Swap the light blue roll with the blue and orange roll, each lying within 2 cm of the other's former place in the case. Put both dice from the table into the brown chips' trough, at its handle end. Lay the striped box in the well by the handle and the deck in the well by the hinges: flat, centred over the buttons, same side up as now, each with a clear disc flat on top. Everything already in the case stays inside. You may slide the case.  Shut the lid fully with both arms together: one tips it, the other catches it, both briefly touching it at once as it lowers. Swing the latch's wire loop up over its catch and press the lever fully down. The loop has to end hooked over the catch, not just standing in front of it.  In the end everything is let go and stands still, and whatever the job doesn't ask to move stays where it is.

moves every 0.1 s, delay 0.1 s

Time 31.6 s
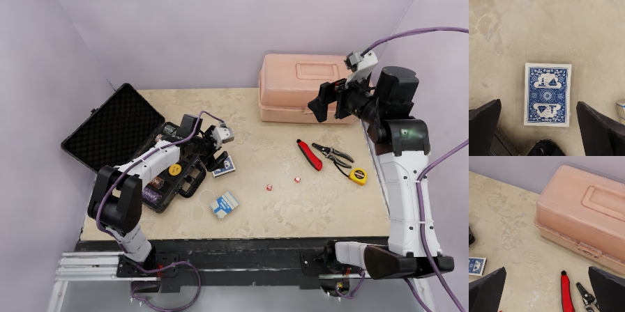C562 R559632364460537584591500542090 L485710360568569525535499406082

L500498501
L500497502
L500497502
L500497502
L500497502
L500497502
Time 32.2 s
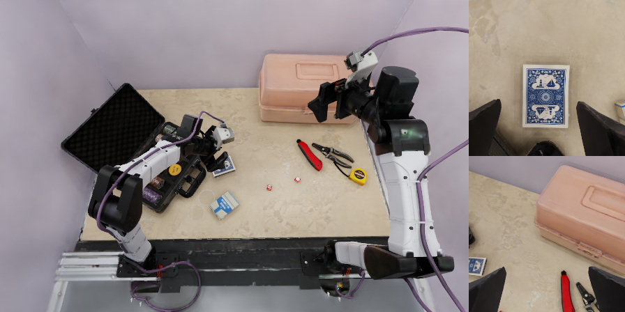C562 R559632364460537584591500542090 L486710360568569524535499406082

L499498501
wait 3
L502504496499500501500
L504508492498501502500
L504518492
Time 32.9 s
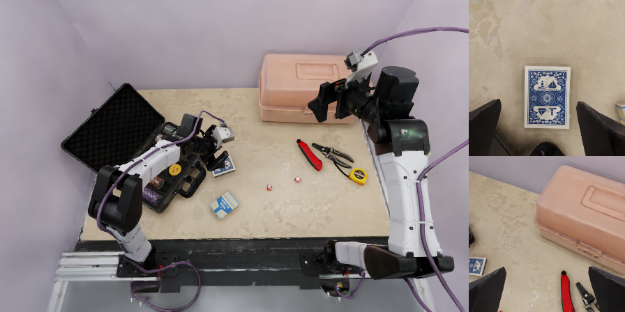C562 R559632364460537584591500542090 L486709360569568525534499406082

L503526493
L500532495
L497534495
L498529496
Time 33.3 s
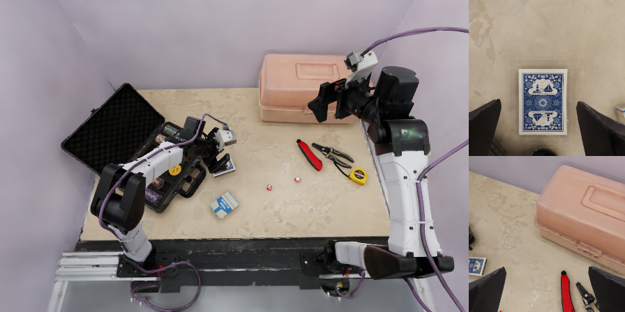C562 R559632364460537584591500542090 L487715359569569523533498406082

L498522498
L498519498
L498519497
L497521496
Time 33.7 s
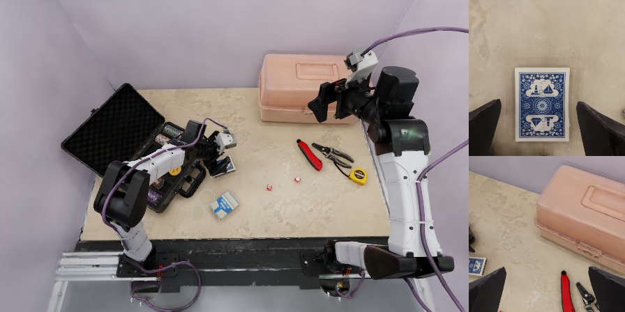C562 R559632364460537584591500542090 L487718359569569523533499406082

L497521496
L497519496
L497515496
L497513495
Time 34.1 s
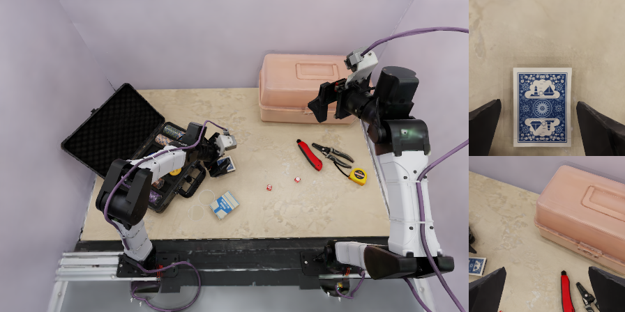C562 R559632364460537584591500542090 L488721360569569523533499406082

L497512495
L496512494
L496512494
L496512494
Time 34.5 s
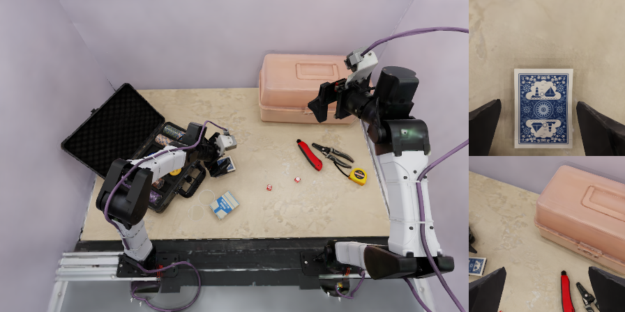C562 R559632364460537584591500542090 L488721360569568524533499406082

L497511495
L498507498
L499503500
hold
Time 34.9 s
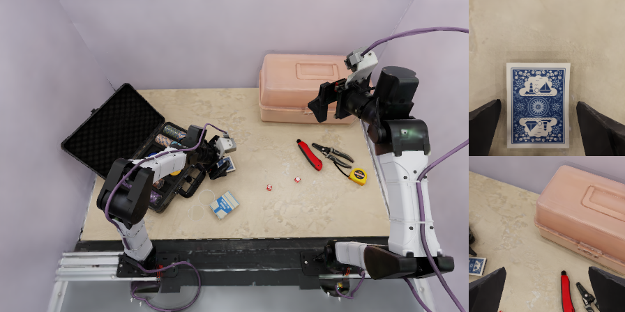C562 R559632364460537584591500542090 L487724358568570523533498406082

hold
hold
hold
hold
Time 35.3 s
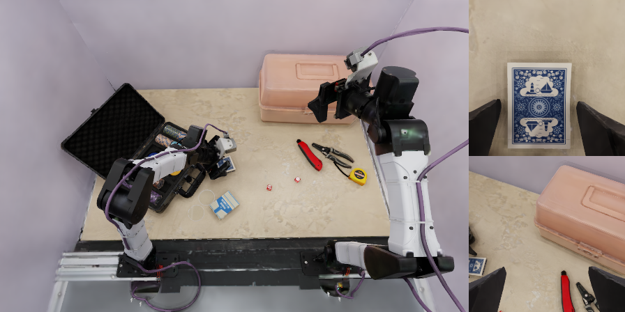C562 R559632364460537584591500542090 L487724358568570523533499406082

L500499500500500500460
L500499500500500499460
L500499500500500499460
L500499500500500500460
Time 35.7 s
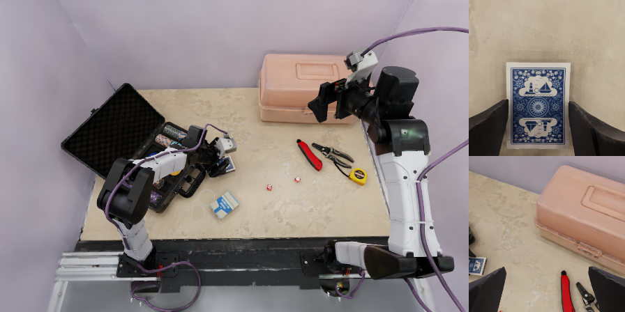C562 R559632364460537584591500542090 L487724358568570523533499406063

L500499500500500500460
L500499500500500500460
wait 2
L500474500
L500449500
L497428500
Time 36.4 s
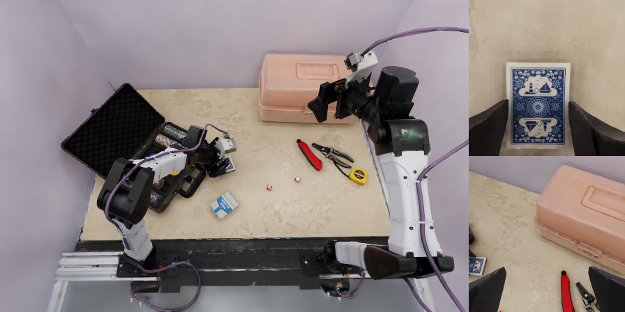C562 R559632364460537584591500542090 L486723357567571521534497406063

L496410503
L496428502503500498490
L480455499500496500490
L465481494496491502490
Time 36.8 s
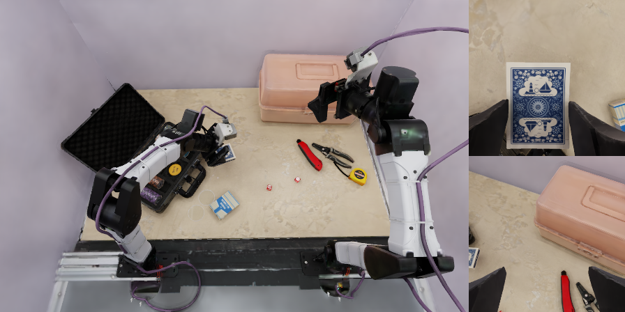C562 R559632364460537584591500542090 L487701360568569525534501406063

L454489496495488503490
L447488500497485502490
L447487501499485502490
L448489501499485502490
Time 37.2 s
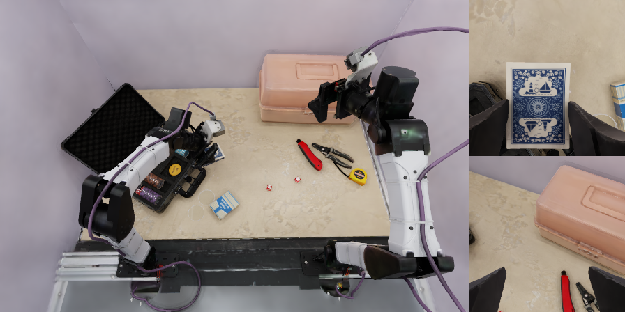C562 R559632364460537584591500542090 L473701360563572530545498411063

L459492500499488502490
L459493500498488502490
L457493500498488502490
L451492501498486502490
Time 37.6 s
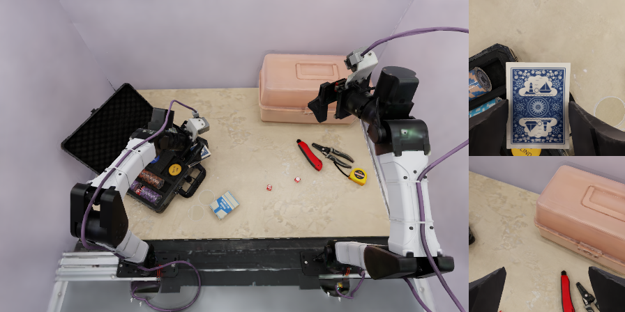C562 R559632364460537584591500542090 L461700361557574535555497417063

L457492500499488502490
L457492499500488502490
L457493498500489502490
L451493499499487502490
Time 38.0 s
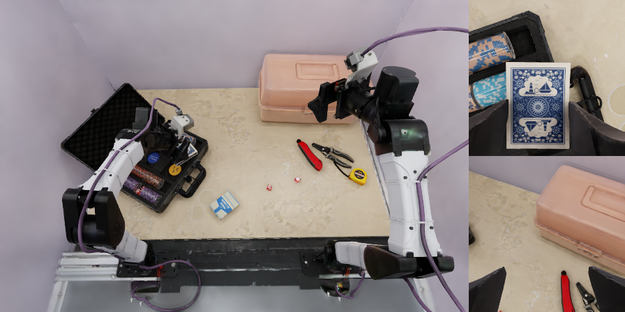C562 R559632364460537584591500542090 L448700362551575541566496425063

L458493499500489502490
L458493499500489503490
L459492499500490503490
L456491499500489503490
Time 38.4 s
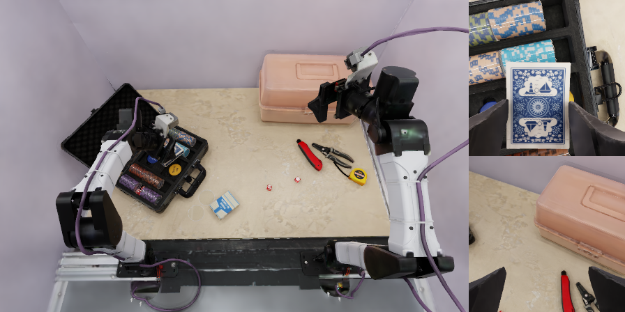C562 R559632364460537584591500542090 L436701362545577545575496434063

L458490500500490503490
L465492501501492503490
L473494503502494503490
L477495504502495502490
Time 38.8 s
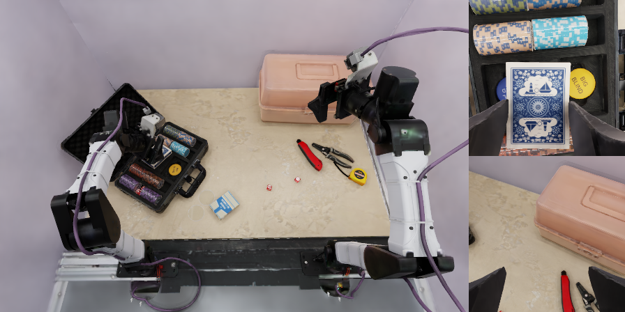C562 R559632364460537584591500542090 L425702361538579548581496442063

L480496505502496502490
L482497505502496502490
L483498505502497502490
L484499505502497502490
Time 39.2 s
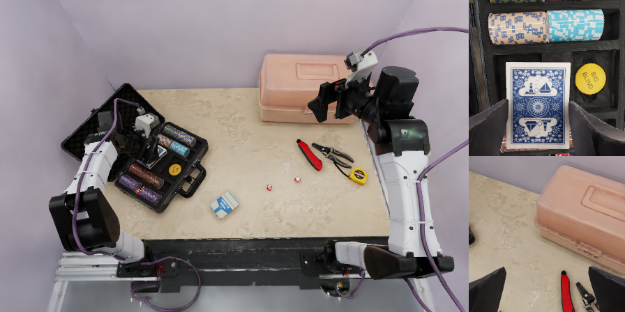C562 R559632364460537584591500542090 L422702361536579549583496445063

L483500505502497502490
L484502506502497502490
L486502505501498502490
L489501505
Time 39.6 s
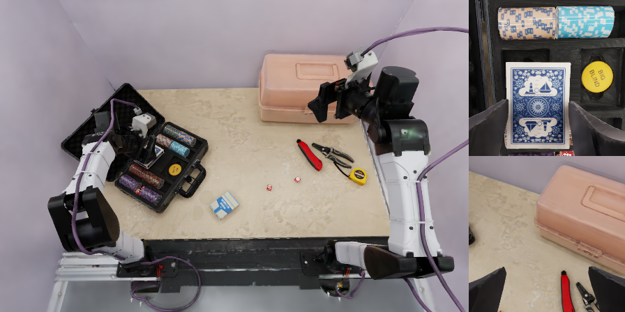C562 R559632364460537584591500542090 L419702362534579550585497447063

L491500504
L492498504
L492497504
L492497504
L493497504
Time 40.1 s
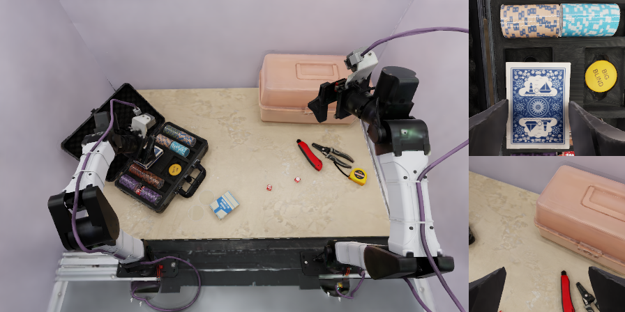C562 R559632364460537584591500542090 L418703362534580550585497447063

L495497504
L498496504
L499495504
L500496504
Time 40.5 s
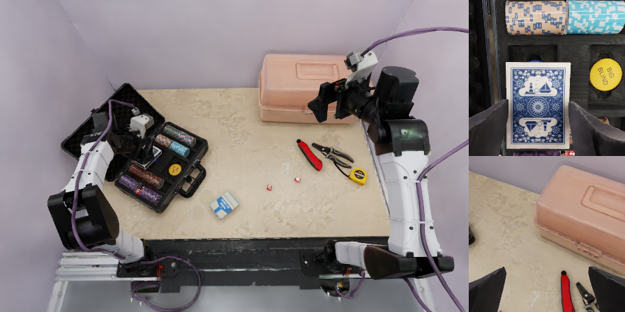C562 R559632364460537584591500542090 L417703362533580550585498447063

L500497502
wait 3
L501504505500499501490
L501508510500497502490
L501513510500498502490
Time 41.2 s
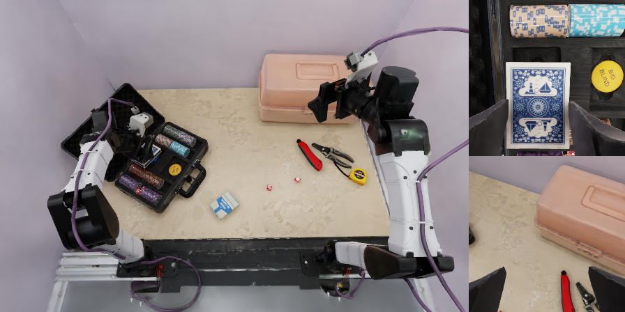C562 R559632364460537584591500542090 L416703363532580551585499448063

L501515507
L504514503
L505513500
L507516496
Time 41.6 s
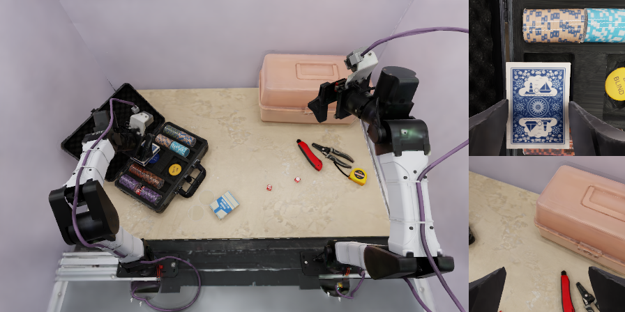C562 R559632364460537584591500542090 L414705366529579554586503449063

L508519494497500499490
L508520494496500499490
L508521494496500498490
L508518494497500498490
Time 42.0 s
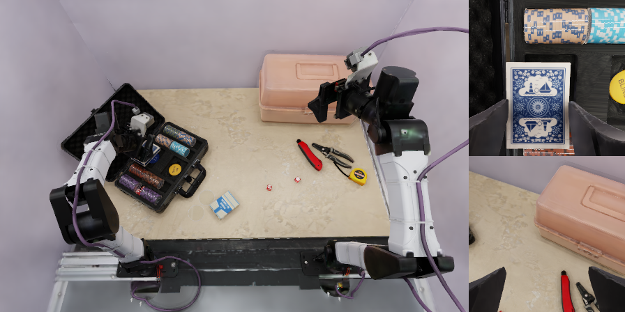C562 R559632364460537584591500542090 L414707367529579554586503449063

L508516493497500498490
L508512493497500498490
L508510494497500498490
L508510493497500498490
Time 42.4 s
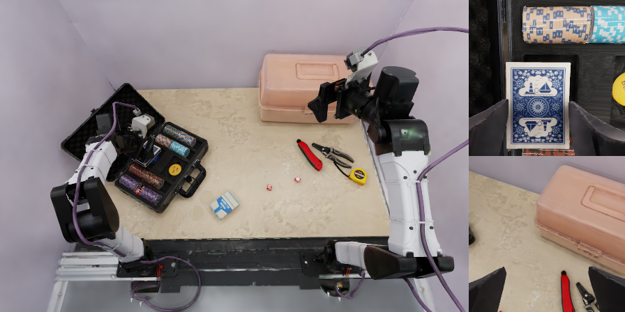C562 R559632364460537584591500542090 L414709367529579554586503449063

L508510493497500498490
L507509493497500498490
L505505496
L504505495
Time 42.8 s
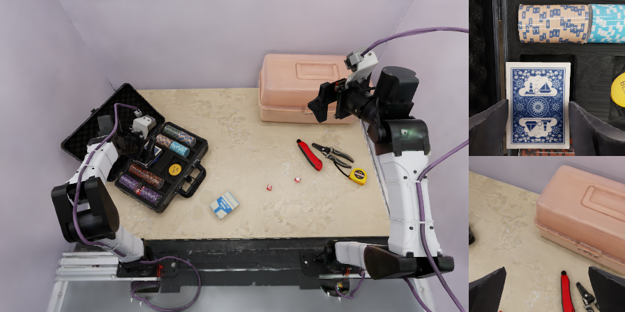C562 R559632364460537584591500542090 L415710366529579553586502450063

L504504495
L504504495
L503504495
L503504495
L503504495
L503504495
L503504495
L503503495
L503503495
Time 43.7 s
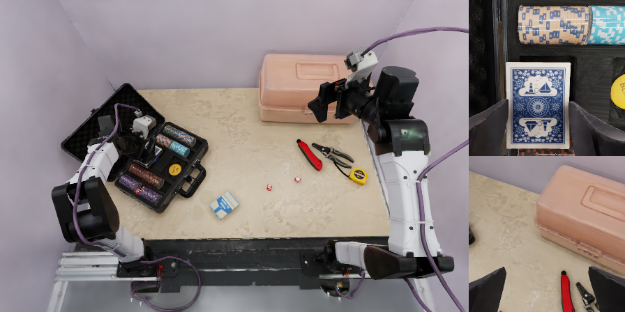C562 R559632364460537584591500542090 L415710366529579554586502450063

L503503495
L502503495
L502503495
L502503496
L502502497
L502502497
L501502497
L501502497
L500502497
L500502497
L500502497
L500502497
L500502497
L500502497
L500501498
L500501498
L500501498
L500501498
hold
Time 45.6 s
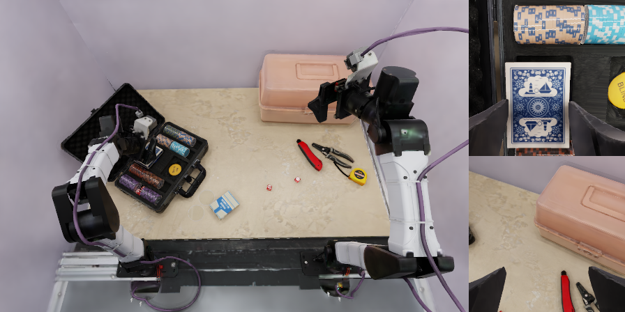C562 R559632364460537584591500542090 L416711366531579552586501449063

hold
L497495507503499502490
L497494507503499502490
L497494507503499502490
L500494512503499502490
L503494517503499501490
L505493520504499501490
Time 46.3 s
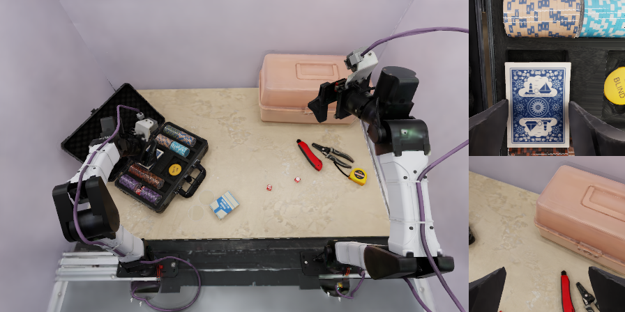C562 R559632364460537584591500542090 L417712364530582549586499449063

L505493520504500501490
L506492519505500500490
L505492519506500499490
L505492518507500499490
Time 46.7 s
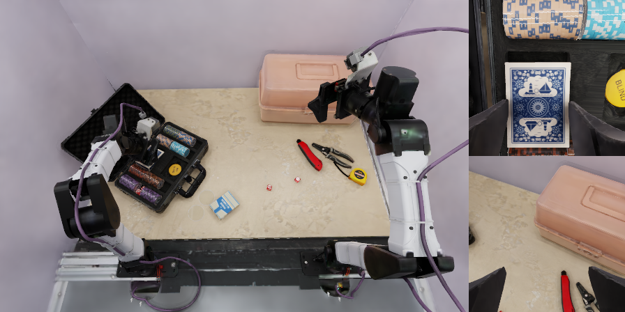C562 R559632364460537584591500542090 L417713364528583548587499450063

L505492518507501498490
L504493517508501498490
L504494516509501497490
L503495514511501496490
L502497513512501495490
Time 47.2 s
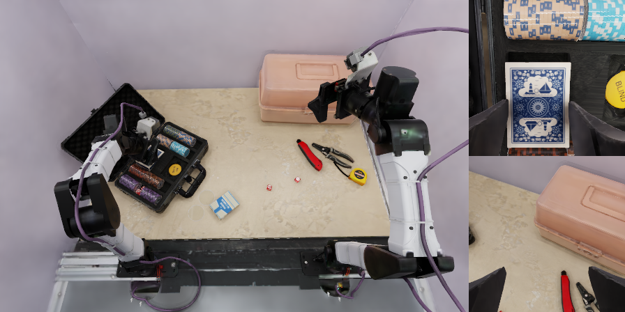C562 R559632364460537584591500542090 L417713365528583548587499451063

L501499510513501495490
L500500508513502494490
L500500508511502495490
L500500509509502496490
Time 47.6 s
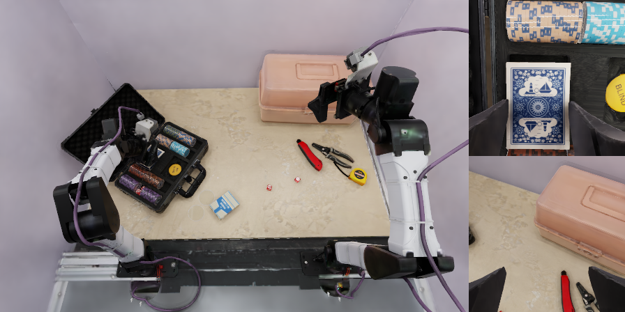C562 R559632364460537584591500542090 L417713365531578554587500451063

L500500508507502498490
L500501508506502498490
L499501507505501498490
L499501507505501499490
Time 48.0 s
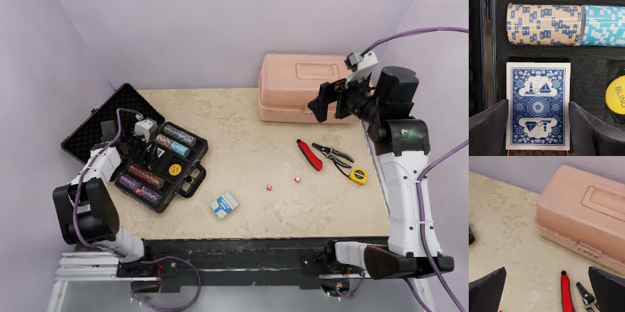C562 R559632364460537584591500542090 L417713365532577555587500451063

L499501507505501499490
L499500507505501499490
L499500507505501499490
L499501507505501499490
L499501507505501499490
L499500507505501499490
L499501507505501499490
L499501506505501499490
L497491503502501500490
L494482499499501502490
L493472495497501503490
L492463492496501505490
L494469493497501504490
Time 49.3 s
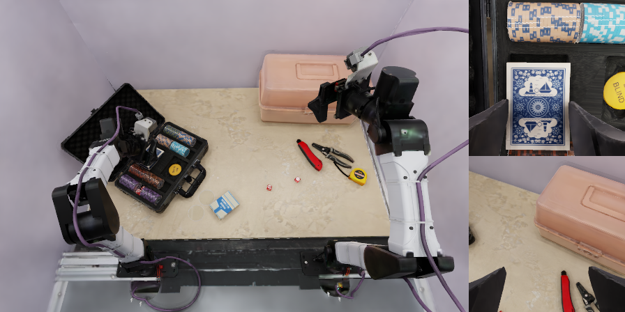C562 R559632364460537584591500542090 L417710364531580551587498451063

L495475496500501503490
L494479503504501504490
L492478510508501505490
L491478513510501505490
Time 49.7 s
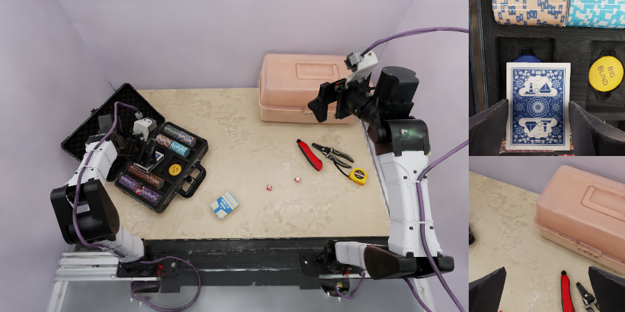C562 R559632364460537584591500542090 L418709359533584544587492451063

L491478514510501505490
L491479515510501505490
L491481514510501505490
L492487512508500504490
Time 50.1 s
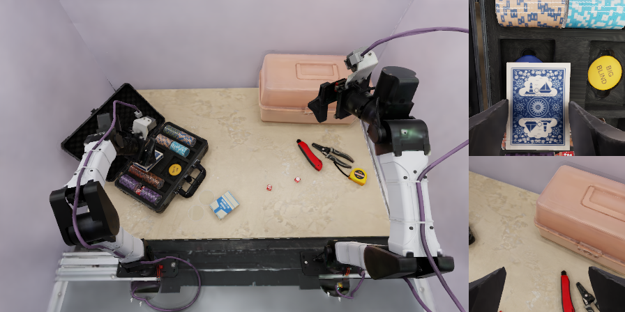C562 R559632364460537584591500542090 L417705361532582547586496449063

L494494508505500503490
L496499506503499501490
L497501505
L498502503
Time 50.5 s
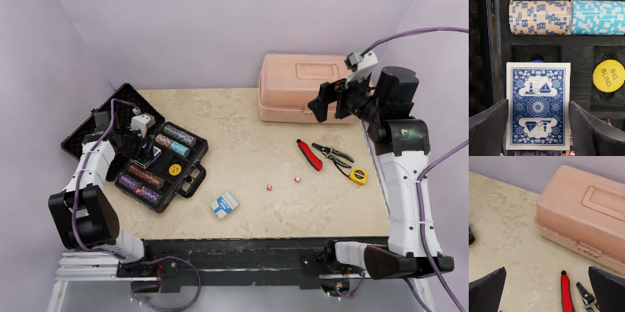C562 R559632364460537584591500542090 L416703363530581551586500449063

L499502501
L499503500
L500503499
L500503498
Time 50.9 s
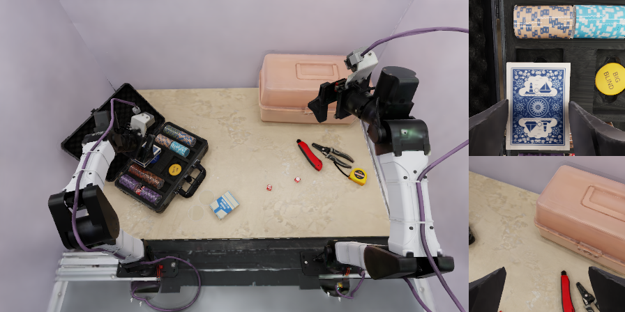C562 R559632364460537584591500542090 L416703364530580552586501449063

L500503498
L500503498
L500503498
L500503498
L500503498
L501507502501500500490
L503511506503500499490
L503515506
L503518503
L503515502
L503514501
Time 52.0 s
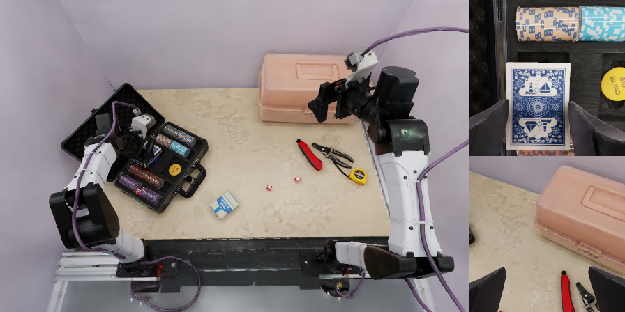C562 R559632364460537584591500542090 L416706365529579554586503449063

L504513501
L504514500
L504515500
L504514499
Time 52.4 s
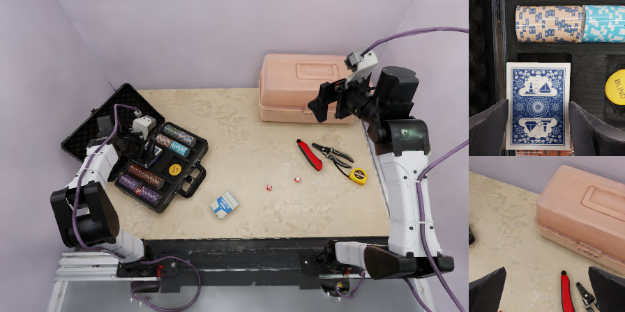C562 R559632364460537584591500542090 L416709365529579555586503449063

L504510499
L504508499
L504507498
L504507498
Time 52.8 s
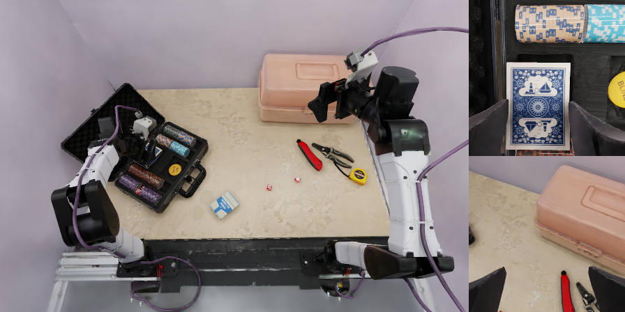C562 R559632364460537584591500542090 L416710366529578555586504449063

L504507497
L504507497
L504507497
L504506497
L504506497
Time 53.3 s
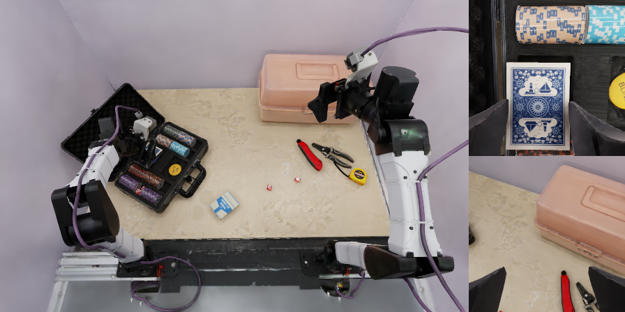C562 R559632364460537584591500542090 L416710366529578556586504450063

L504505496
L503505496
L503505496
L502505496
L503505496
L502505496
L502505496
L502505496
L502505496
L502504496
L502504496
L501504496
L501504496
L501504496
L502504496
L504504499
L505504502
L506503504
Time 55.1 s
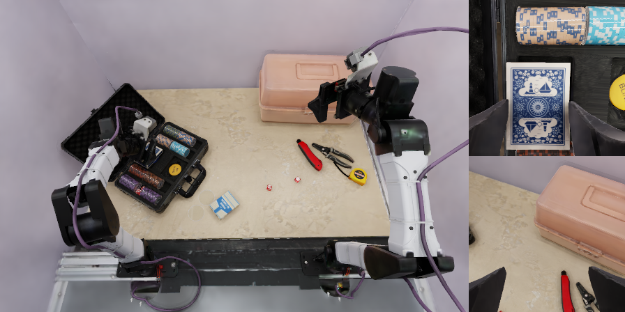C562 R559632364460537584591500542090 L416710366529578556586503450063

L507502507
L509500509
L509498509
L508498507
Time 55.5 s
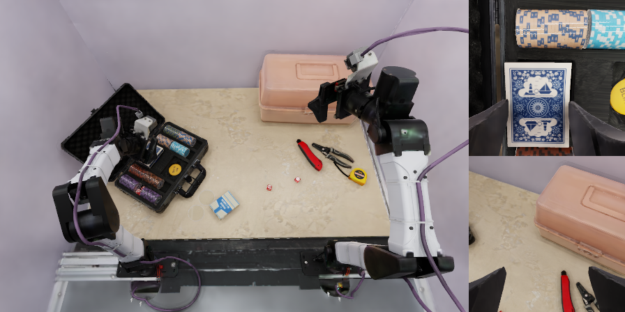C562 R559632364460537584591500542090 L417711368530578555587502450063

L506498504
L505498503
L505498503
L505498503
L505498503
L505498503
L505498503
L505498503
L505498503
L505498503
L505498503
L505498503
L505499502501501501490
L505500502502501500490
L504502501504501499490
L503503499505501498490
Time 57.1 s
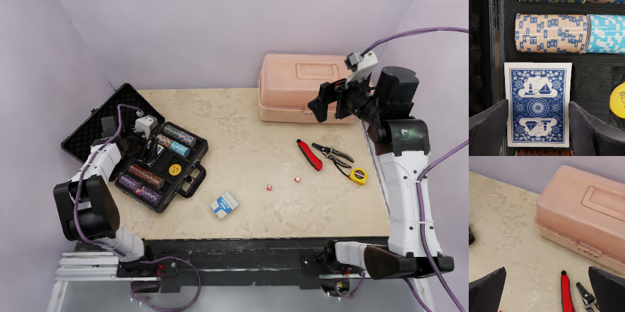C562 R559632364460537584591500542090 L417712368530577556587502450063

L502505498506501497490
L501506497506501496490
L502506497504501497490
L502506497
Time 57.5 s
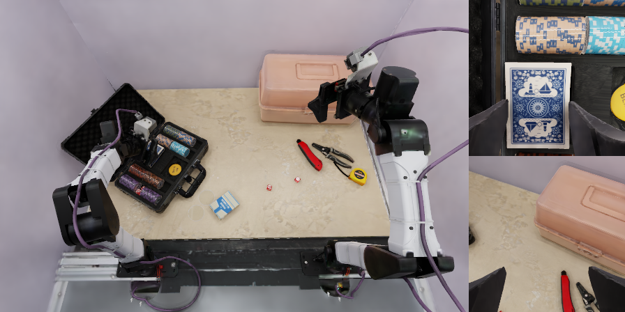C562 R559632364460537584591500542090 L417712368532572561587504450063

L502506497
L501506497
L501506497
L501506497
L501506497
L501506497
L501506497
L501506497
L501506497
L501506497
L501506497
L499497493496500501490
L497487489493500503490
L496478485491500504490
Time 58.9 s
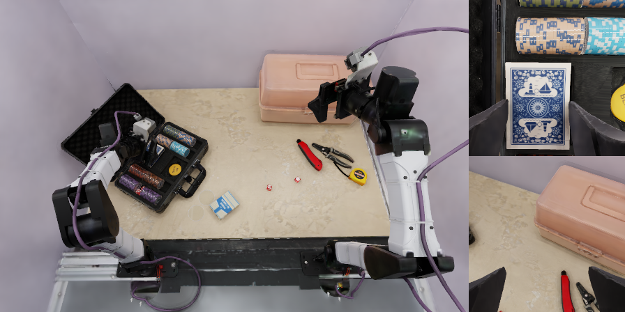C562 R559632364460537584591500542090 L417712368533572561587503450063

L494469483489500506490
L493470488494500506490
L494473494498501506490
L493477502503501507490
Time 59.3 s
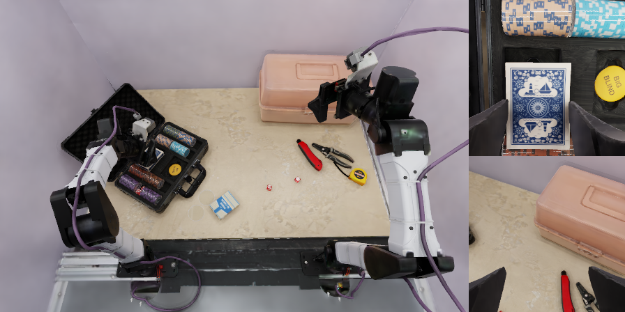C562 R559632364460537584591500542090 L418710362534579551586495450063

L493477504504500507490
L492477505505500507490
L492477506505500507490
L492478506505500506490
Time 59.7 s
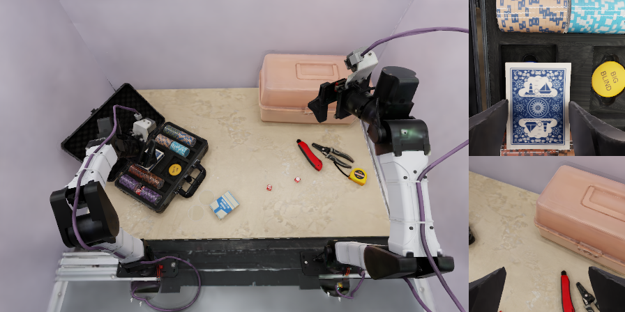C562 R559632364460537584591500542090 L417709361533581549586495450063

L493480508506500505490
L496483509507500504490
L498489509506500502490
L499495507504501501490
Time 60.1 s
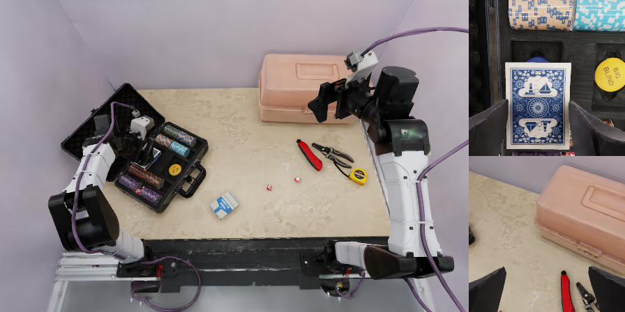C562 R559632364460537584591500542090 L416704361529581551587500450063

L500499506503501500490
L500500506
L500500506
L501500504
